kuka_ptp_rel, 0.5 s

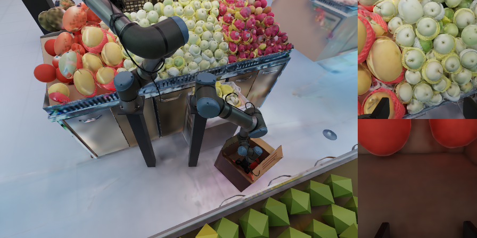R joints -181 -214 -48 -27 76 -38, -203 -653 313, -23 29 -93, -77 -64 -1, 87. L joints -45 -53 -110 -86 72 41, 367 296 1469, 47 1 -88, 1 -100 0, 88. Camera -745 -70 1891, 59 -1 -80, -1 -100 0

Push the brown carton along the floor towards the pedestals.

R: PTP_REL {A1 -1.43, A2 0.59, A3 -2.36, A4 2.22, A5 -0.02, A6 -0.48}
R: GRIP(87.6)
